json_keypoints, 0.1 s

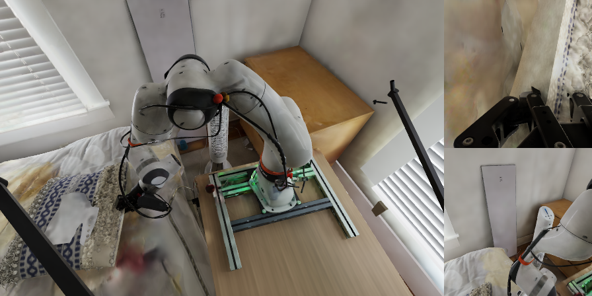R 19 661 89, -31 83 -46, -4 47 88, 26. Camera -357 301 958, 56 -14 -81, -24 -97 0
{"arm": {"points": [55.3, 561.1, 144.3, 19.4, 650.4, 69.0, 17.7, 672.1, 109.7]}}

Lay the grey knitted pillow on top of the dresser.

{"arm": {"points": [56.8, 560.3, 147.5, 20.5, 655.7, 83.5, 19.7, 665.3, 101.6]}}
